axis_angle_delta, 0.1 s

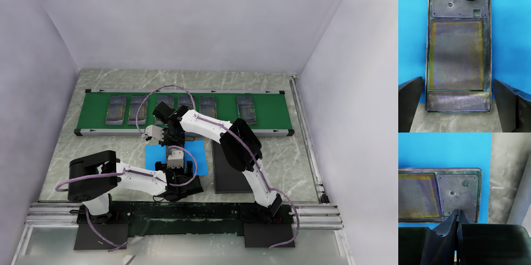R 274 48 33, -2 27 -96, 100 4 -1, 0. L 167 50 22, 81 5 -59, 5 -100 -1, 85. Camera -181 -15 962, 49 -3 -87, -1 -100 3

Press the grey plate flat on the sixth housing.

right position: 0.3 -2.9 3.9; rotation: 0.59 -0.62 0.51 0.9; gripper: 4.1
left position: 0.1 -0.1 0.2; rotation: -0.69 -0.72 0.13 0.6; gripper: 8.6
